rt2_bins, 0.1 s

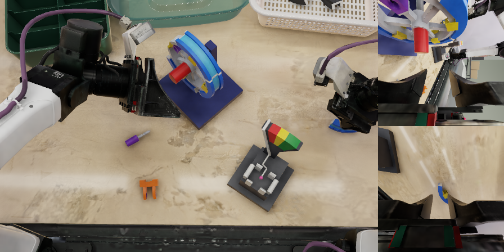R 297 -323 79, 15 34 -93, 91 -41 0, 44. L 276 46 164, 6 -92 -40, -45 -38 81, 62. Camera -2 -2 848, 33 1 -94, 1 -100 -1

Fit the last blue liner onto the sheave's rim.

0 129 128 121 128 127 128 125 128 128 128 128 128 128 70
